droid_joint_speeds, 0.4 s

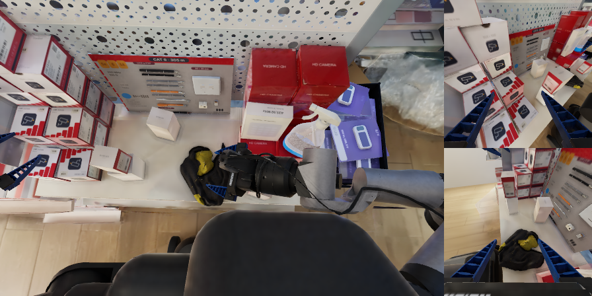R joints -57 -67 69 -137 128 -30 105, 267 45 200, 16 79 -59, 98 -20 0, 91. L joints 51 90 20 -68 5 -72 24, 291 534 270, 75 -52 -42, -57 -82 0, 98. Camera 145 21 838, 28 1 -96, 4 -100 0

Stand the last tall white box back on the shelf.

[0.21, -0.35, 0.02, -0.17, 0.11, 0.06, 0.00, 0.09, 0.00, 0.00, 0.00, 0.00, 0.00, 0.00, 0.00, 0.02]
